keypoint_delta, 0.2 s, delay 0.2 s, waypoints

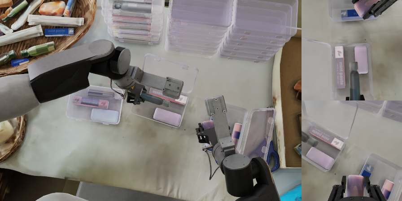R 165 1027 142, -10 85 52, 98 0 20, 38. L -25 1034 234, 25 96 -8, -31 0 -95, 22. Camera 1118, 0 98 21, 100 0 0

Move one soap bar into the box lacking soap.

R511500485541500513515500487 L498502500503500510497500490
